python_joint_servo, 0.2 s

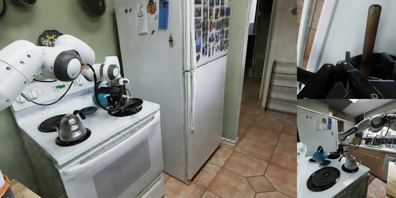R joints 4 57 14 -64 -13 120 9, 746 172 57, -2 -1 -100, -15 99 0, 54. Camera -78 -605 555, 78 51 -37, 52 -85 -8
arm.servo_j([0.078, 0.991, 0.239, -1.109, -0.219, 2.093, 0.151])
arm.gripper.move(0.054)

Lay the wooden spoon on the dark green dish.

arm.servo_j([0.078, 0.992, 0.238, -1.112, -0.220, 2.106, 0.160])
